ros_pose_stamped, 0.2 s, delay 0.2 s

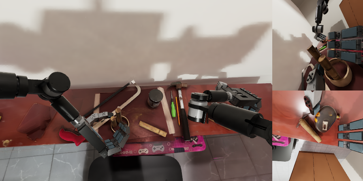R 506 -444 31, -41 17 -90, 42 91 -2, 100, tips -112 -47 141, -149 -159 134, -124 -181 134, -97 -199 127. L 432 106 82, 74 -68 -1, -68 -74 0, 44, tips -113 64 131, -110 114 135, -85 132 132, -62 152 126. Base. Camera 221 56 734, 49 -5 -87, -1 -100 6
right_pose: {position: {x: 0.5063, y: -0.4445, z: 0.0314}, orientation: {x: -0.210, y: -0.951, z: -0.041, w: 0.223}}
right_gripper: {position: 0.0998}
right_thumb: {thumb_x: -0.1118, thumb_y: -0.0474, thumb_z: 0.1413}
right_index: {index_x: -0.1487, index_y: -0.1590, index_z: 0.1343}
right_middle: {middle_x: -0.1238, middle_y: -0.1806, middle_z: 0.1345}
right_ring: {ring_x: -0.0975, ring_y: -0.1988, ring_z: 0.1266}
left_pose: {position: {x: 0.4315, y: 0.1058, z: 0.0820}, orientation: {x: 0.662, y: -0.258, z: 0.655, w: 0.257}}
left_gripper: {position: 0.0441}
left_thumb: {thumb_x: -0.1131, thumb_y: 0.0644, thumb_z: 0.1315}
left_index: {index_x: -0.1095, index_y: 0.1145, index_z: 0.1353}
left_middle: {middle_x: -0.0847, middle_y: 0.1320, middle_z: 0.1317}
left_ring: {ring_x: -0.0620, ring_y: 0.1518, ring_z: 0.1259}
base: {forward: 0.0000, left: 0.0000, turn_left: 0.000}

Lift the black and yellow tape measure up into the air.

right_pose: {position: {x: 0.5056, y: -0.4467, z: 0.0275}, orientation: {x: -0.212, y: -0.951, z: -0.041, w: 0.223}}
right_gripper: {position: 0.0986}
right_thumb: {thumb_x: -0.1115, thumb_y: -0.0474, thumb_z: 0.1413}
right_index: {index_x: -0.1481, index_y: -0.1584, index_z: 0.1345}
right_middle: {middle_x: -0.1236, middle_y: -0.1803, middle_z: 0.1346}
right_ring: {ring_x: -0.0970, ring_y: -0.1982, ring_z: 0.1268}
left_pose: {position: {x: 0.4317, y: 0.1058, z: 0.0820}, orientation: {x: 0.662, y: -0.257, z: 0.656, w: 0.256}}
left_gripper: {position: 0.0435}
left_thumb: {thumb_x: -0.1132, thumb_y: 0.0644, thumb_z: 0.1314}
left_index: {index_x: -0.1098, index_y: 0.1149, index_z: 0.1357}
left_middle: {middle_x: -0.0850, middle_y: 0.1323, middle_z: 0.1317}
left_ring: {ring_x: -0.0622, ring_y: 0.1520, ring_z: 0.1259}
